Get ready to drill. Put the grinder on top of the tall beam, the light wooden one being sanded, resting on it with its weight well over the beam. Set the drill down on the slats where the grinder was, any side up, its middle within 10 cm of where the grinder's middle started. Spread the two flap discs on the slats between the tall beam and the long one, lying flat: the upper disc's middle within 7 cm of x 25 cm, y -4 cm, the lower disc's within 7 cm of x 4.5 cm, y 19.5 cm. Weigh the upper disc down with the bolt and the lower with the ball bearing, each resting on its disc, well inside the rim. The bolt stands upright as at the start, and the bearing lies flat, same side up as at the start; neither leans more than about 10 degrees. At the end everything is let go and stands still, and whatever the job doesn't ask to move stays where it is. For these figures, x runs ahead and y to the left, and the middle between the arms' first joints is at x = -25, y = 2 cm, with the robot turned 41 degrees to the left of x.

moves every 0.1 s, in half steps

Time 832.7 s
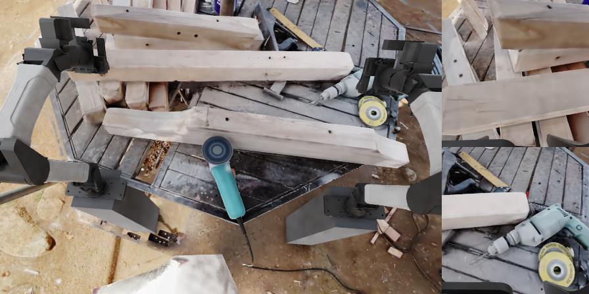C566 R623677378503570572600500496073 L404675395504568573600500495074

R475500486500498500500
R448498471500494500500
R426500458501492502500
R422510446498494501500
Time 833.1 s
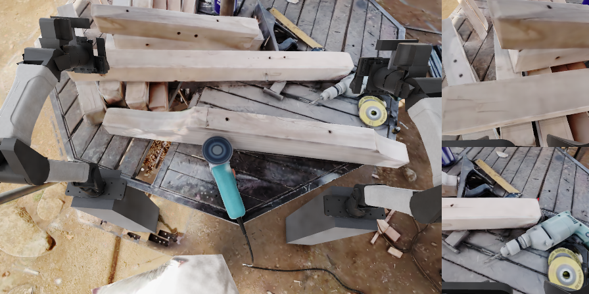C566 R614672376498565576600500503073 L404675395504568573600500495074

R430530440491500500500
R454540452487504500500
R458544450484506499500
R457546444483506498500
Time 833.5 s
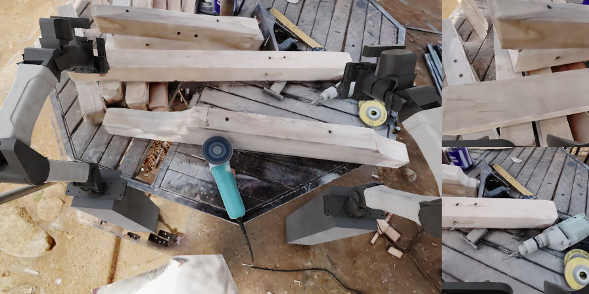C566 R602670371493562578600501507073 L404675395504568573600500495074

R443544435482502496500
R459544443482502496500
R466544443483506493500
R463544443485506492500
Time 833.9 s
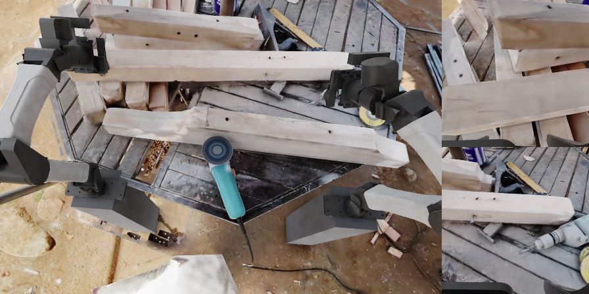C566 R591670365489562578599502512073 L404675396504568573600500495074

R449544437485504492500
R465542446485504492500
R471540450486508491500
R468540451487508489500
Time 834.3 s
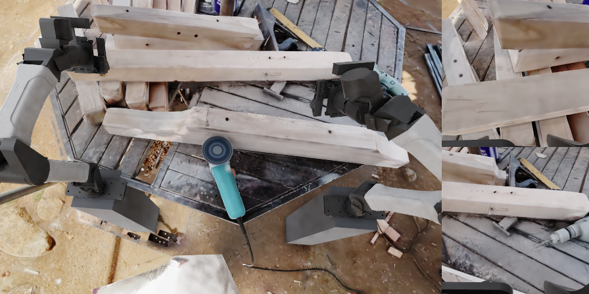C566 R580671358485562577599504516073 L404675396504568573600500495074

R451538445489504488500
R464536458489504488500
R467534463490506489500
R463530463493506490500
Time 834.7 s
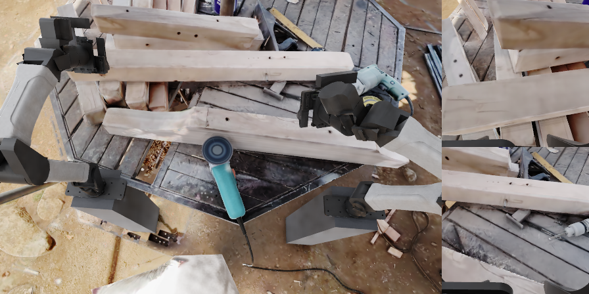C566 R570673351483563575598503519073 L404675396504568573600500495074

R448530457494504489500
R460530462492504489500
R464534467493506488500
R464536465494506489500
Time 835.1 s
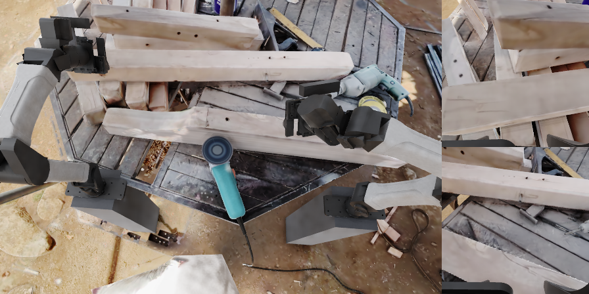C566 R560674346481564574597504522073 L404675396504568573600500495074

R451540458496502488500
R462538466495502487500
R464538469496502488500
R461540469496502488500
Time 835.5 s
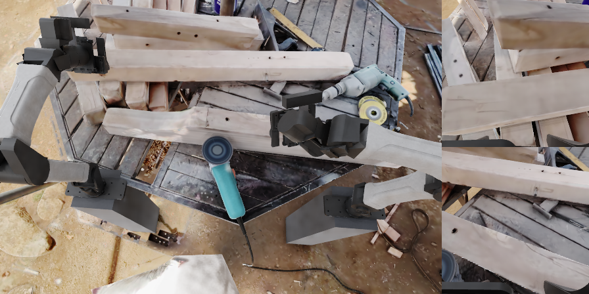C566 R550678339478565573597504525073 L404675396504568573600500495074

R451544462496502488500
R460542467496500488500
R463548468496502488500
R461550469496502488500
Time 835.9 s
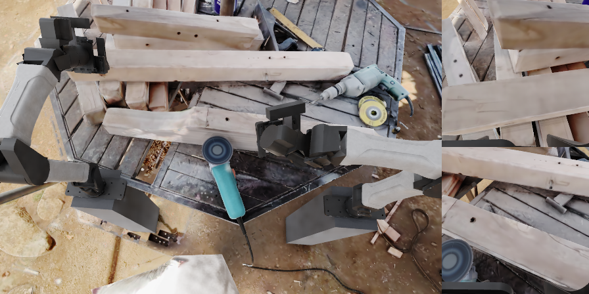C566 R540682333477566572596503528073 L404675396504568573600500495074

R447554464496500488500
R458550468498500488500
R461552469497500490500
R457552470498500492500
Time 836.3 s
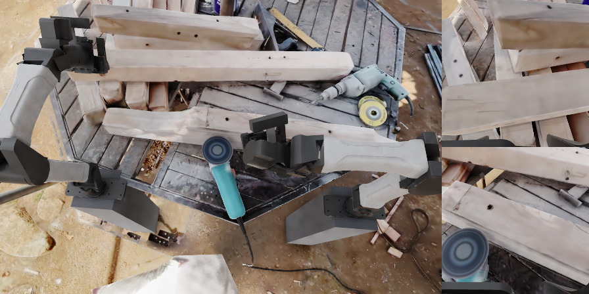C566 R533687328476567570595502530073 L404675396504568573600500495074

R444558466498498492500
R454552472498500492500
R449554472499500494500
R450550474498500496500
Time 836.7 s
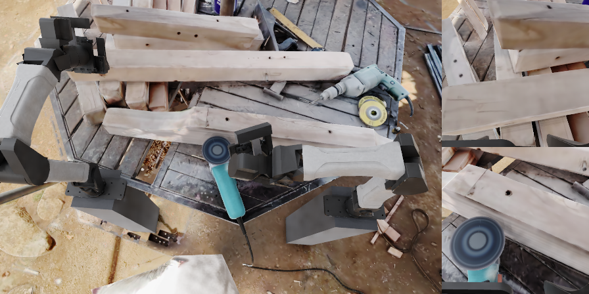C566 R525693323477569569595500533073 L404675396504568573600500495074

R448550473
R452550473498498496500
R466542482
R472538485
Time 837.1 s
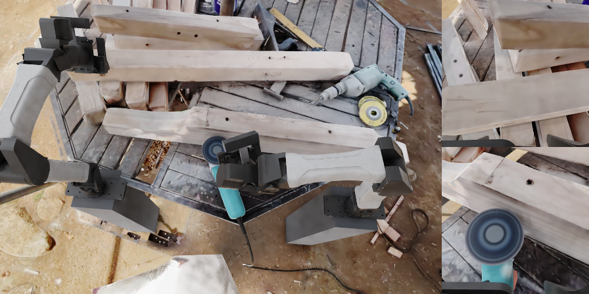C566 R517698319475569568594500535073 L404675396504568573600500495074

R475534486
R476536485
R480536488500500496500
R485536490
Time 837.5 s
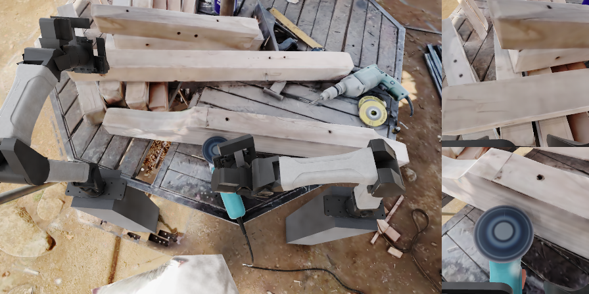C566 R514700317474570567594501535073 L404675396504568573600500495074

R485534492
R484534490499500494500
R484534490
R491532491
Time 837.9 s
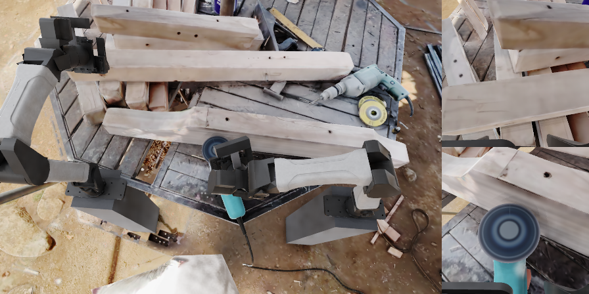C566 R512701316474570567594501535073 L404675396504568573600500495074

R496530493
R497528495
R497528495
R497528495
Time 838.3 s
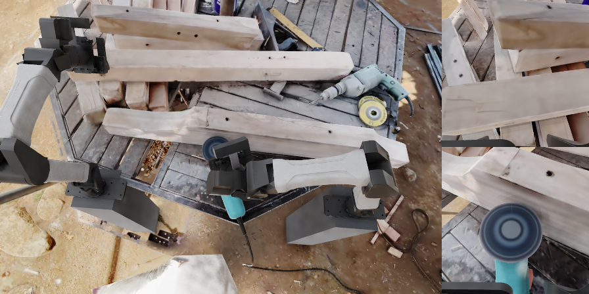C566 R511702316474570567594501535073 L404675396504568573600500495074

R502526495
R503516496
R504504500
R505502502
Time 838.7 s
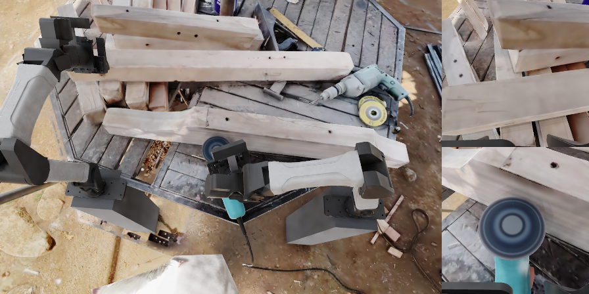C566 R511705315476570567594499535073 L404675396504568573600500495074

R505502502
R505502502
R505502502
R504502503
R504500503
R504500503
R504502503
R504502500
hold
R501522502
R498542505501500502500
R497562506
R491566505
R484546504501498506500
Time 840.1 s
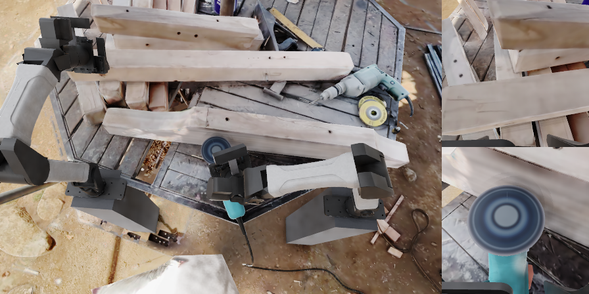C566 R512711315476570567594499535073 L404675396504568573600500495074

R484546504
R491546505
R496544505
R498534505
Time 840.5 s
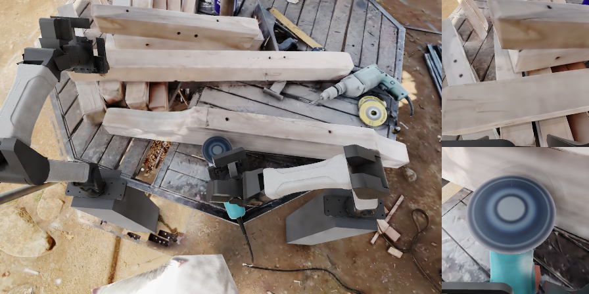C566 R510717315474570567594501535073 L404675396504568573600500495074

R498528505
R498528505
R498530505
R498532505
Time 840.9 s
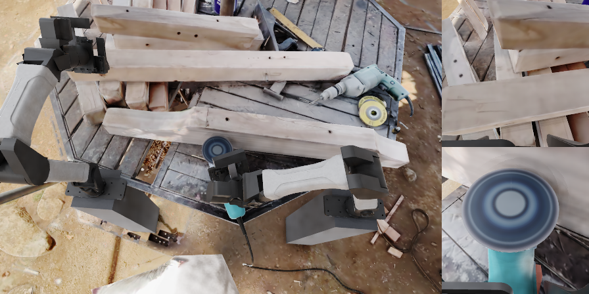C566 R510719315474570567594501535073 L404675396504568573600500495074

R498532505
R498526505
R498520505
R498516505
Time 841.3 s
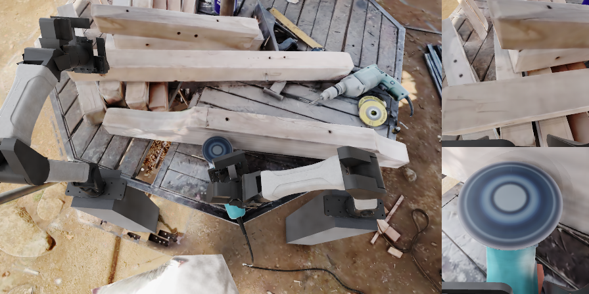C566 R510721315474570567594501535073 L404675396504568573600500495074

R498512505
R500512504
R500508504
R500502504
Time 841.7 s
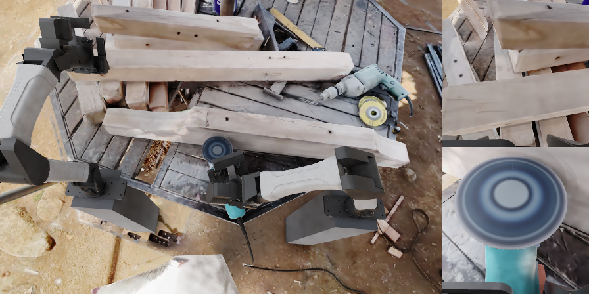C566 R510723315474570567593500536073 L404675396504568573600500495074

hold
hold
hold
R499500498500500500460
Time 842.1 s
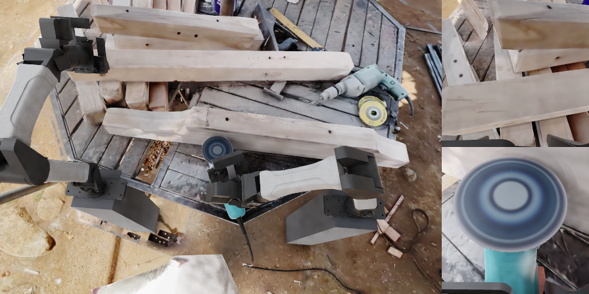C566 R510723316474570567593501536070 L404675396504568573600500495074

R500500500500500500460
R505498502501502497460
R507500501501502497460
R507500501501502497460
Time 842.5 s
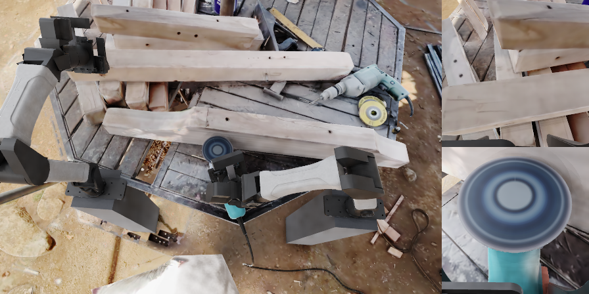C566 R509723315473570566593502536065 L404675396504568573600500495074

R506474490504496498490
R504448478506492499490
R502408470510484502490
R502368465513478502490
R500322470513468507490
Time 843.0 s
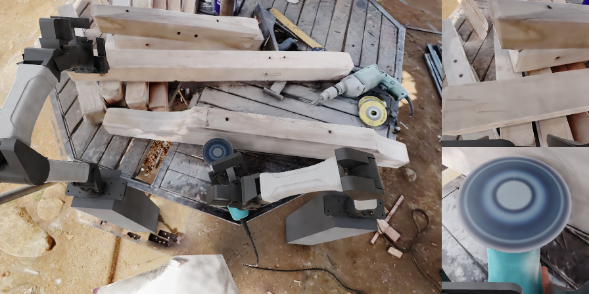C566 R511723314474570566592497539065 L404675396504568574600500495074

R491324478511474512490
R475328491511482526490
R455330505514494540490
R443332512514498549490
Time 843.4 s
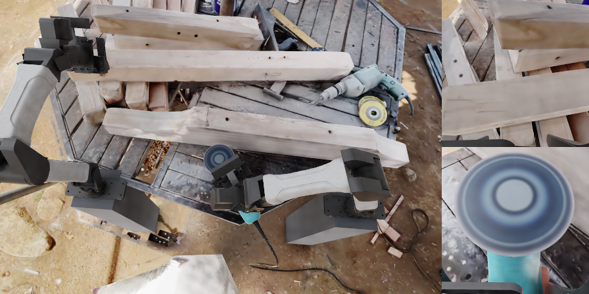C566 R517722310478576561585484550065 L404675396504568574600500495074

R440334511514500549490
R439334512515500551490
R439336512514502552490
R438342515514504553490
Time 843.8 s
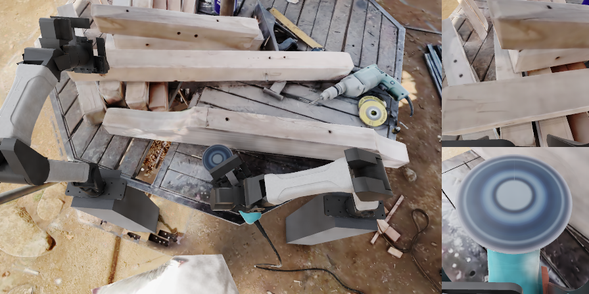C566 R516718309476576560584485552065 L404675396504568574600500495074

R446356517513506550490
R460334523513496543490
R475320526515486533490
R484358522512488523490
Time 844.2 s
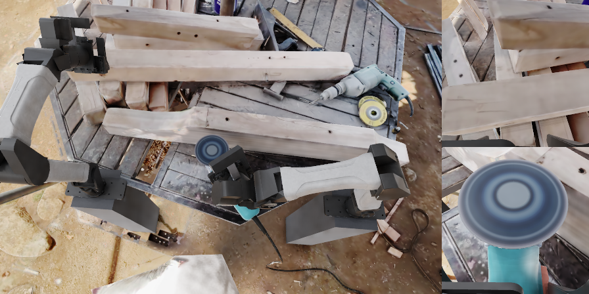C566 R511699309462570561582496557065 L404675396504568574600500495074

R490358519509484518490
R495360525507478514490
R500352530507468510490
R499360550505458513490
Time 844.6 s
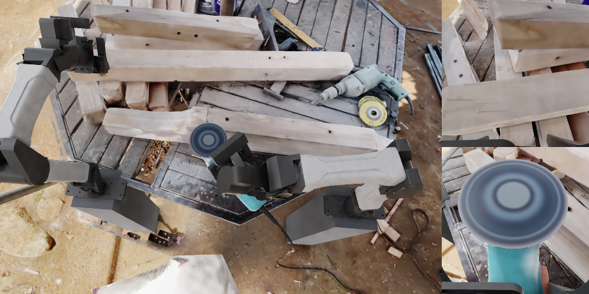C566 R511681311454567558574493567065 L404675396504568574600500495074

R495366568502452517490
R491394582500448522490
R480420587499446523490
R464442557498452526490
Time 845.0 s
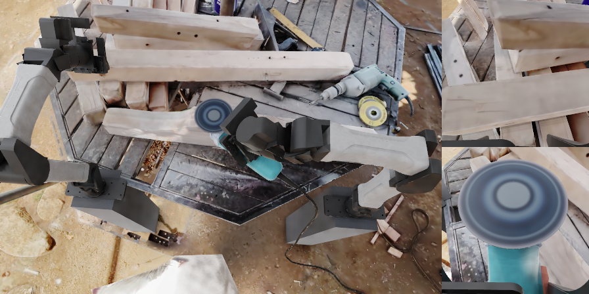C566 R518671327449570550563490577065 L404675396504568574600500495074

R447456546497446529490
R436458542495438534490
R426456527494438539490
R423452543495438543490
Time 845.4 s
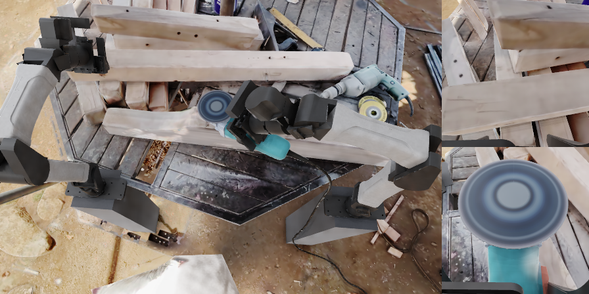C566 R521672337445575538549491587065 L404675396504568574600500495074

R421450560497438547490
R417448553498440548490
R410452561500438547490
R401458565500434547490
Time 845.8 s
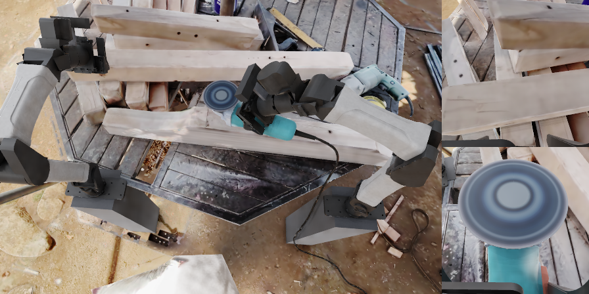C566 R525672348440575529537494593065 L404675396504568574600500495074

R394462547498436548490
R400488525497442542490
R409510507496448540490
R409502494495454541490
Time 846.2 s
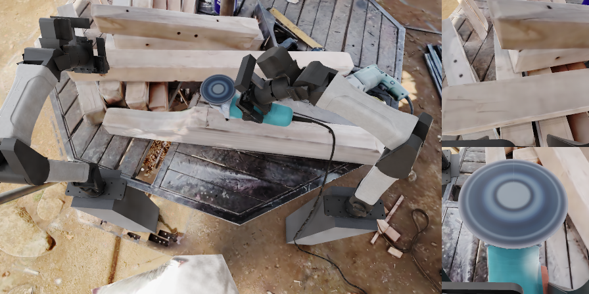C566 R523675355437575521526494596065 L404675396504568574600500495074

R408514487493458542490
R410524488494464539490
R412524492494468539490
R420520490492470536490
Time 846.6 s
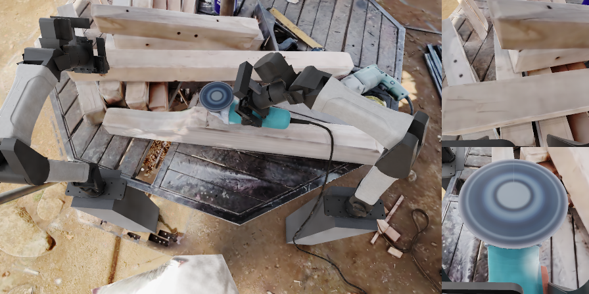C566 R523681354438576518522495598065 L404675396504568574600500495074

R420510490494470537490
R418506491494472537490
R418502491495472539490
R420504490494472537490
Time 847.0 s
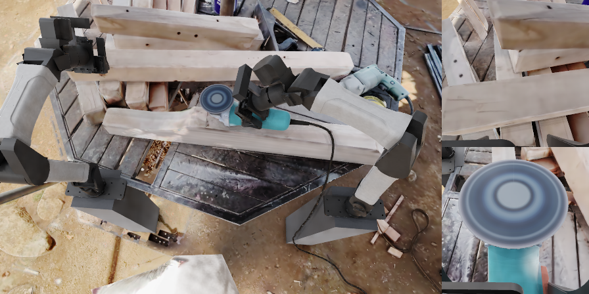C566 R523682354438577517521495598065 L404675396504568574600500495074

R426510487493472533490
R431516484492472531490
R433520483491474530490
R434524482490474528490
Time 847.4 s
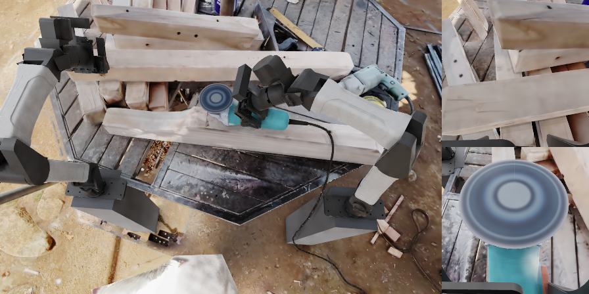C566 R522682355437576518521494598065 L404675396504568574600500495074

R438522481490474528490
R439522482489474526490
R441522481489474526490
R441522481489474526490
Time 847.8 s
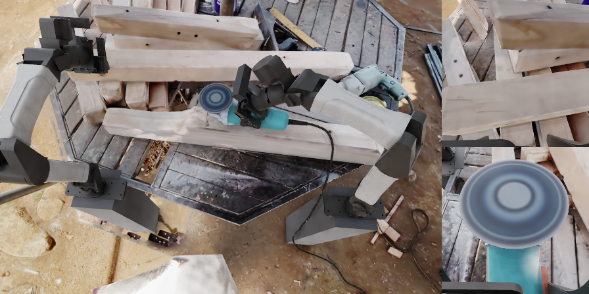C566 R522682355437575518520494598065 L404675396504568574600500495074

R441522481489474526490
R443522478488474524490
R449520475486476521490
R457518473486478516490
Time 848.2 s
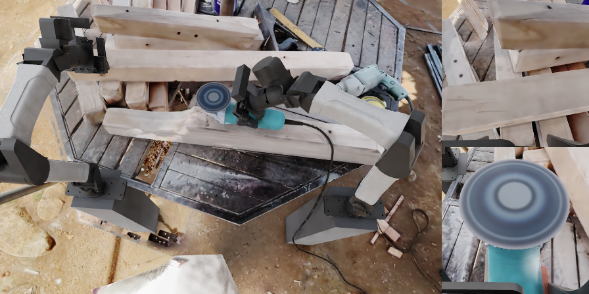C566 R519683356433572518519493598065 L404675396504568574600500495074

R462516475485480515490
R468514474486480512490
R473514474487482509490
R477512474488484507490
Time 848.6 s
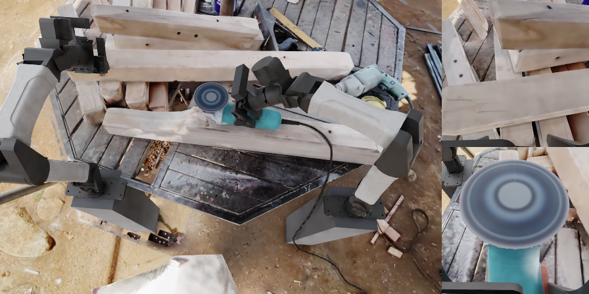C566 R516684356428568514516496599065 L404675396504568574600500495074

R484512474488486504490
R490510476489488501490
R492510477491490500490
R495510478490492498490
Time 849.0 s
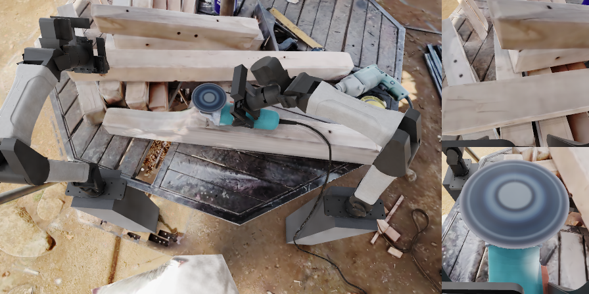C566 R514684356426567511513497599065 L404675396504568574600500495074

R499510480492494497490
R501508481494496497490
R502508483494496497490
R505508484494496497490
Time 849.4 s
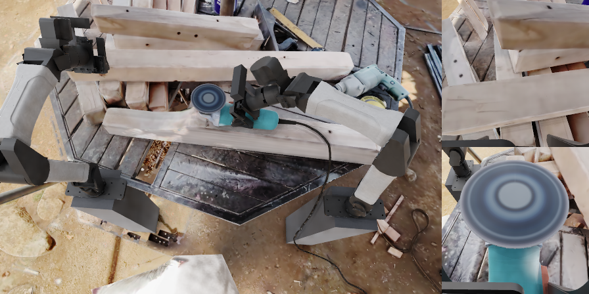C566 R514684355426566510512498599065 L404675396504568574600500495074

R505508484494498497490
R505508484494498497490
R506508486494498497490
R504508487495498496490
R504508487495498496490
R504508487495498496490
R504508487495498496490
R504508487495498496490
R504508487495498496490
R505508488495498496490
R505508488495498496490
R505508488495498496490
R505508488495500496490
R506508490495500496490
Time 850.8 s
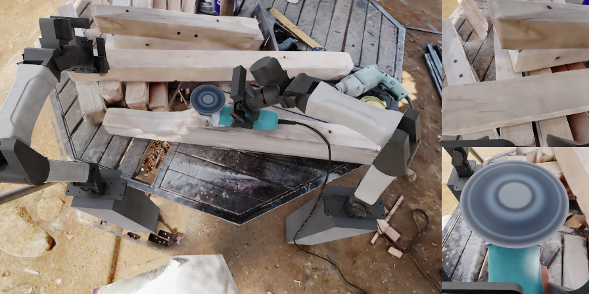C566 R514684354426566509510498599065 L404675396504568574600500495074

R507506492495500496490
R509506495495502496490
R510506497495502496490
R508508498495502496490
R508506498495502496490
R508506498
R508506498495502496514
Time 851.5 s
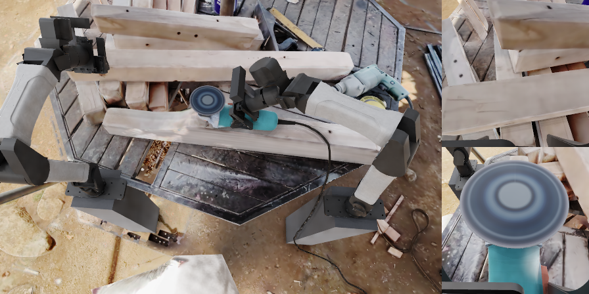C566 R513684354426566509510498599065 L404675396504568574600500495074

R508506498496502497510
R508506498496502497510
R506506503
R508506507501506497500
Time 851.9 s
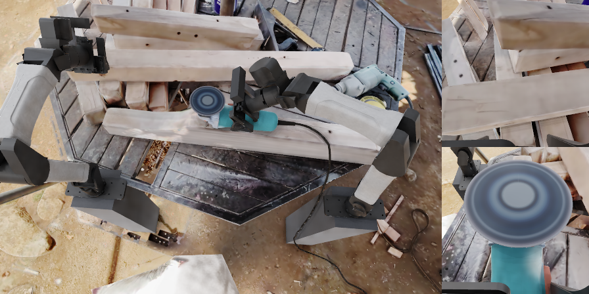C566 R513684353425566506508500600075 L404675396504568574600500495074

R508506507501506497500
R507506505501506497500
R514480506499504498500
R522454504500504500500
R545422513505502497500
R564394523510500497500
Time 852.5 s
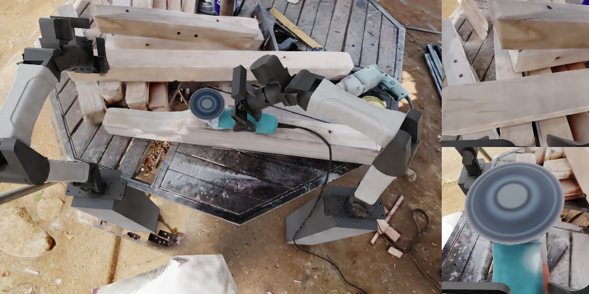C566 R516680350428569502507504600075 L404675396504568574600500495074

R583406547521502493500
R592422564533500490500
R609454583540504481500
R589472580536508483500
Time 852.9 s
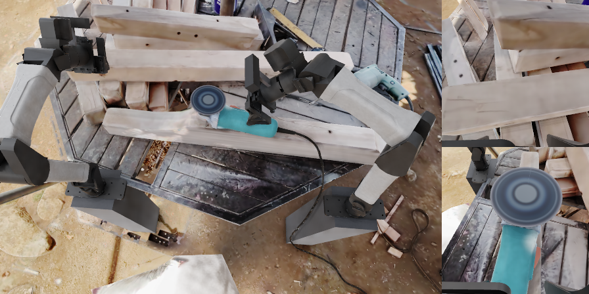C566 R525673352431572500502502600075 L404675396504568574600500495074

R588474585543508482500
R593470591548508479500
R610470607553508477500
R598470605550512478500
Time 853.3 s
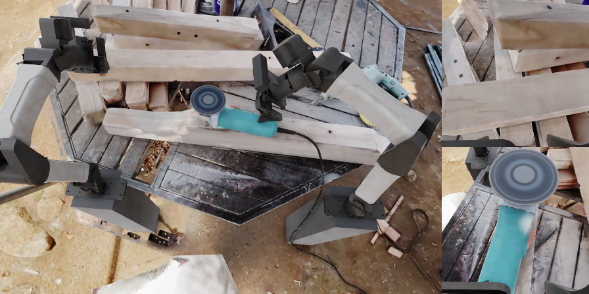C566 R533672355435576501498497600075 L404675396504568574600500495074

R578472592545514483500
R580474589546512480500
R598476597551510476500
R620478609554512469500
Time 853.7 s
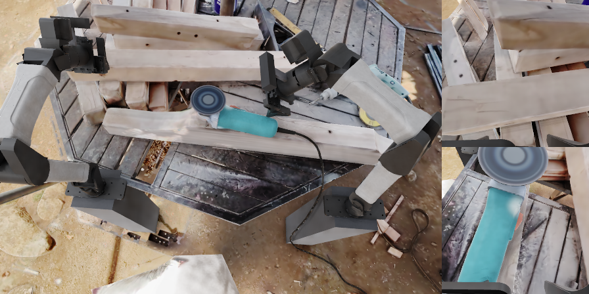C566 R540673360440579507496489599075 L404675396504568574600500495074

R604476599550512474500
R578474579542510480500
R582478574543508478500
R601482585548510475500
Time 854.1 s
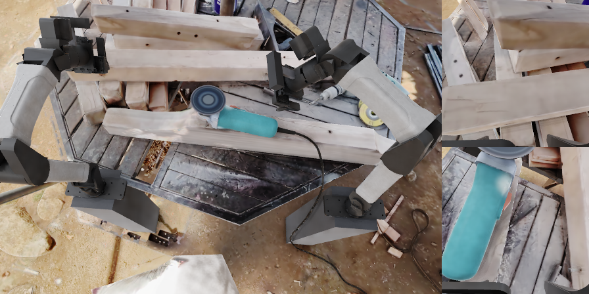C566 R547673365445583513494481598075 L404675396504568574600500495074

R623484596552510470500
R608480590547512473500
R605480589550508474500
R609486587550506471500
